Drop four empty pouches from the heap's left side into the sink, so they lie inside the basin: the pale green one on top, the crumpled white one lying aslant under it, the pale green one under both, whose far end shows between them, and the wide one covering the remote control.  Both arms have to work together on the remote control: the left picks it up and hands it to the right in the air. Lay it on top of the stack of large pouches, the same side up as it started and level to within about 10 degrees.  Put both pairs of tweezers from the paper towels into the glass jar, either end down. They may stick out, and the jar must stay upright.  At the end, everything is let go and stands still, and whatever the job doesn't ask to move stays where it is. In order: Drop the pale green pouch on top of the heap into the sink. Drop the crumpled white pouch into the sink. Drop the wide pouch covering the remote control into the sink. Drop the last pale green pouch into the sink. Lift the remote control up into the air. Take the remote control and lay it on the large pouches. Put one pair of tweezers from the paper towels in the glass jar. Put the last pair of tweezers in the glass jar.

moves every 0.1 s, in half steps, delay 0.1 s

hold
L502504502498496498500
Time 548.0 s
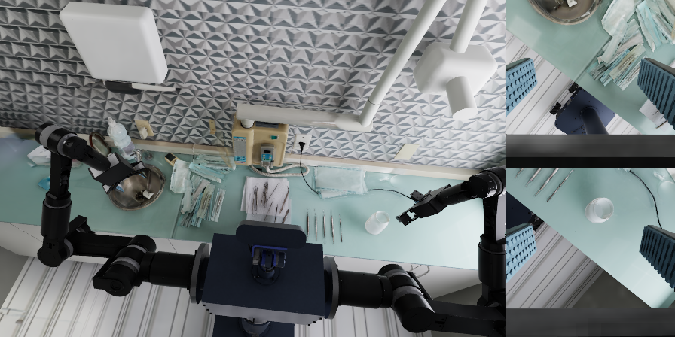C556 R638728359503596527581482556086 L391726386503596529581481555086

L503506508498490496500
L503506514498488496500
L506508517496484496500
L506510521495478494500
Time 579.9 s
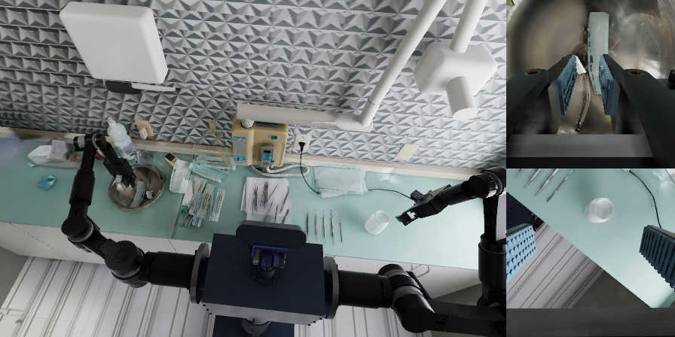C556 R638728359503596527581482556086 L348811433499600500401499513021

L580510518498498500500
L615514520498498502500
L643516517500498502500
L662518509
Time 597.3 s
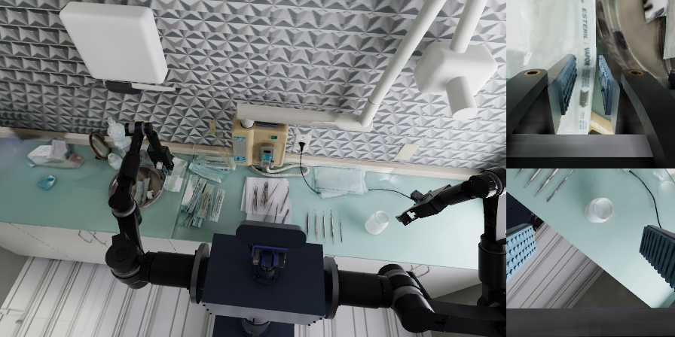C556 R638728359503596527581482556086 L388820458499600500401499511021

L500504500
L500506500
L500506500
L500504500
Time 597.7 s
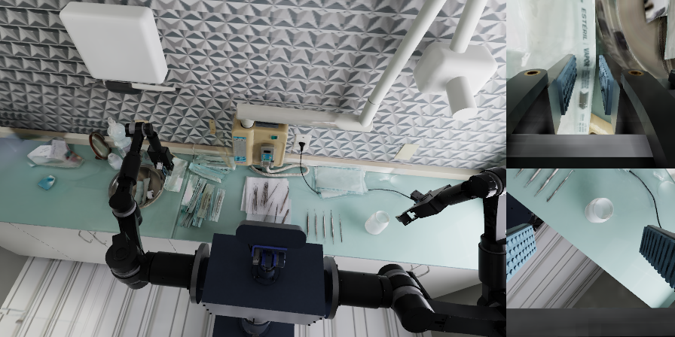C556 R638728359503596527581482556086 L388821458499600500401499511021

L500504500
L500506500
L500506500
L500500500
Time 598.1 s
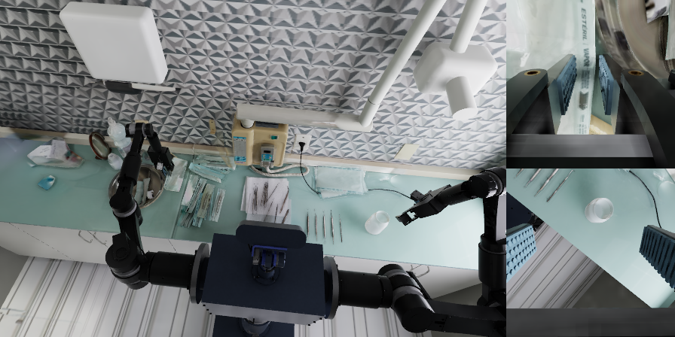C556 R638728359503596527581482556086 L388822458499600500401499512021

L500500500
L500500500
hold
L498500500
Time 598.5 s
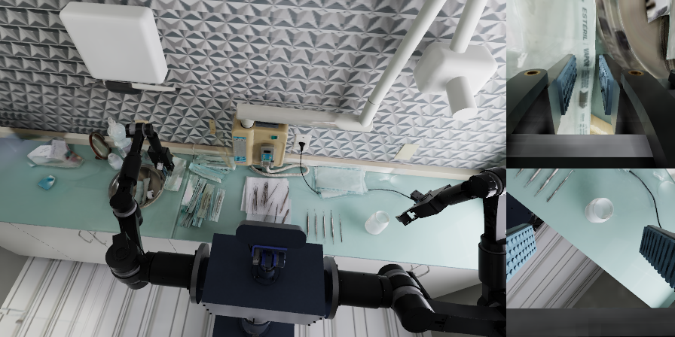C556 R638728359503596527581482556086 L389822458500600500401499512021

hold
L500500500500500500487
L500502500500500500487
L498500500500500500492
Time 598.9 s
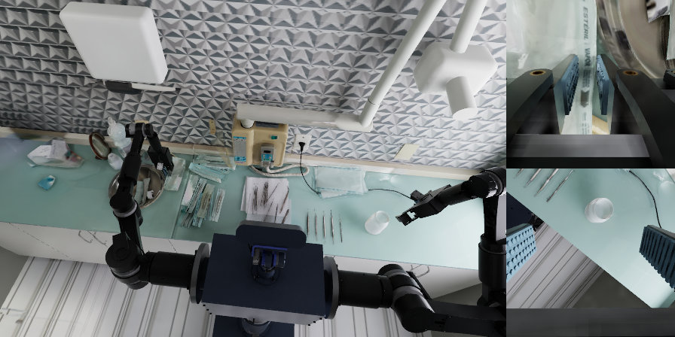C556 R638728359503596527581482556086 L389822458500600500401500512013

L498500500
hold
hold
L500492500
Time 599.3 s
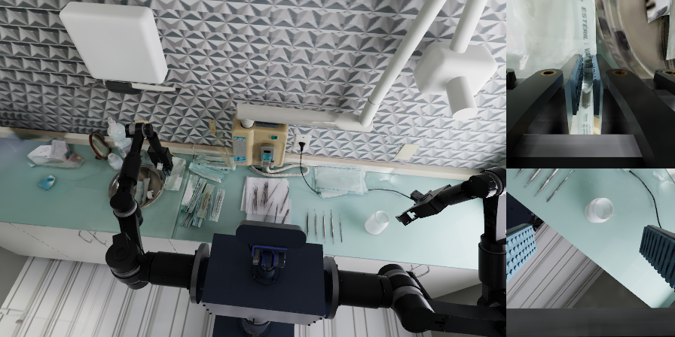C556 R638728359503596527581482556086 L388822458500600500401500511009

L500484500
L498478498
L494472497
L485470495
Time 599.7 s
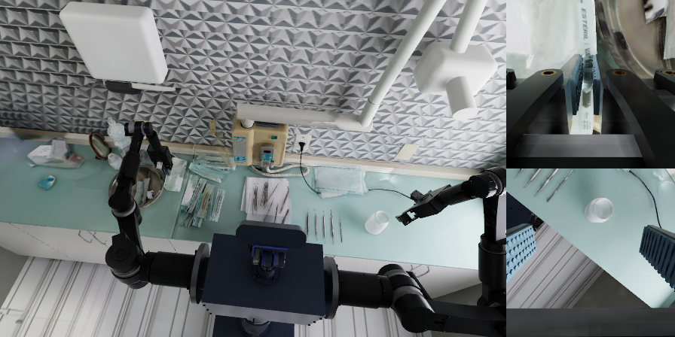C556 R638728359503596527581482556086 L388819458500600500401500512009

L481470494
L487482495
L496496498
hold
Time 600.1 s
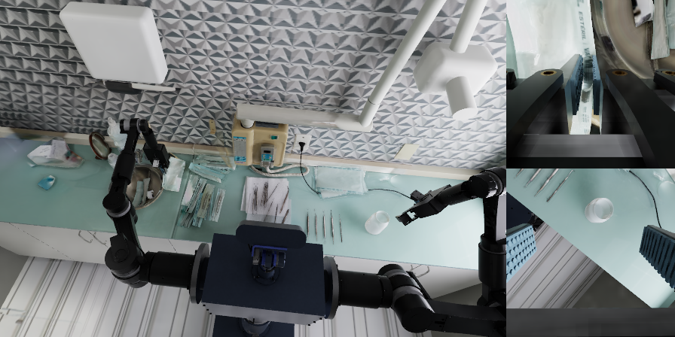C556 R638728359503596527581482556086 L386814457500600500401500512009

hold
hold
hold
L482478478500516500500
L463458456500530500500
